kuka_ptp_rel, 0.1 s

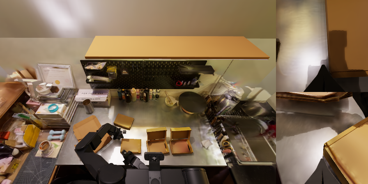R joints -1 -4 58 -85 1 -4 32, 264 210 30, 49 68 -54, 81 -59 -1, 0. L joints 49 -43 -69 66 20 -64 -10, 420 226 37, -4 -52 -85, -100 8 1, 0. Camera -92 77 1235, 68 0 -73, 0 -100 0

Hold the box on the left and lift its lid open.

R: PTP_REL {A1 -0.47, A2 -0.02, A3 -0.16, A4 0.14, A5 -0.32, A6 0.13, A7 0.17}
L: PTP_REL {A1 -0.19, A2 -0.13, A3 0.01, A4 0.40, A5 0.27, A6 0.20, A7 -0.22}
